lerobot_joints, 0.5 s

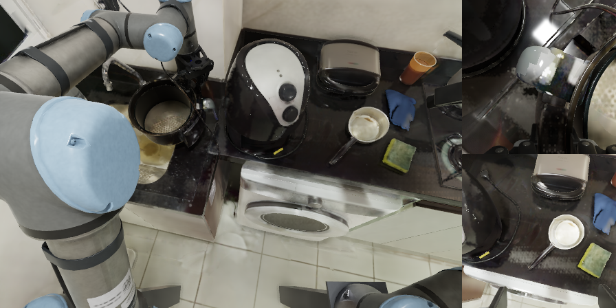R joints -72 -53 -113 -77 82 15, 372 -403 426, 47 1 -88, 2 -100 0, 87. L joints -97 -123 -77 -75 87 -219, 656 120 131, -8 -3 -100, -53 85 2, 30. Camera 89 -4 773, 45 0 -89, 0 -100 0
{"right_j1.pos": -71.6, "right_j2.pos": -53.2, "right_j3.pos": -112.5, "right_j4.pos": -77.2, "right_j5.pos": 82.4, "right_j6.pos": 14.9, "right_grip.pos": 100, "left_j1.pos": -96.9, "left_j2.pos": -122.9, "left_j3.pos": -76.6, "left_j4.pos": -74.9, "left_j5.pos": 87.4, "left_j6.pos": -219.4, "left_grip.pos": 35}

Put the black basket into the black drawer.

{"right_j1.pos": -71.6, "right_j2.pos": -53.2, "right_j3.pos": -112.5, "right_j4.pos": -77.2, "right_j5.pos": 82.4, "right_j6.pos": 14.9, "right_grip.pos": 100, "left_j1.pos": -96.9, "left_j2.pos": -128.0, "left_j3.pos": -70.6, "left_j4.pos": -78.2, "left_j5.pos": 86.2, "left_j6.pos": -219.3, "left_grip.pos": 0}
